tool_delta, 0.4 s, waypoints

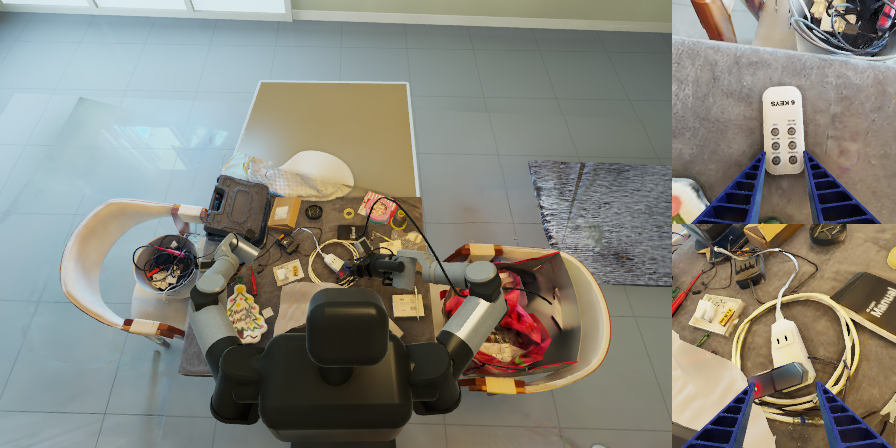R 42 1289 527, -61 68 41, 73 27 63, 57. L -467 1389 505, -50 86 -7, -14 0 99, 37. Camera 1401, -1 88 47, 100 1 0

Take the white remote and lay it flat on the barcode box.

R521484497492487531499 L501499498500500500463
